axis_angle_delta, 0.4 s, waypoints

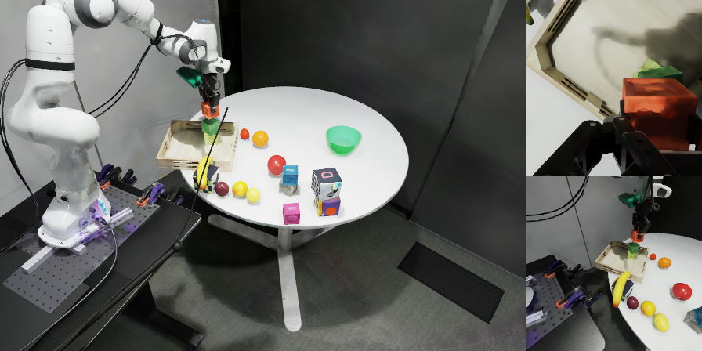R 594 -97 195, -1 1 -100, 46 89 0, 49. Camera -551 -917 1039, 68 34 -65, 46 -89 1

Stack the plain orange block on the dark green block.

position: 2.0 1.7 -3.1; rotation: -0.04 0.01 1.00 10.0; gripper: 0.8
